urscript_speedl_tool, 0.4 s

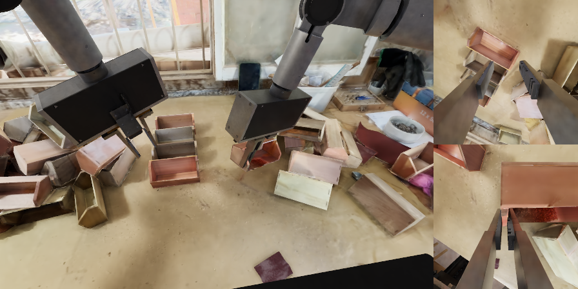R 63 349 319, -26 96 -4, 80 24 55, 6. L -150 291 307, 11 98 19, -79 20 -57, 33. Base. Head -9 43. Camera 446, 0 68 73, 100 1 0

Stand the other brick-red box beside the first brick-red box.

speedl(in_tool([0.054, -0.044, -0.054, 0.26, -0.07, 0.63]), a=5) # right
rq_move(255) # right
speedl(in_tool([0.040, -0.032, -0.048, 0.12, 0.04, -0.50]), a=5) # left
rq_move(161) # left
set_base([0.000, 0.000, 0.000])
set_head([0.00, 0.00])
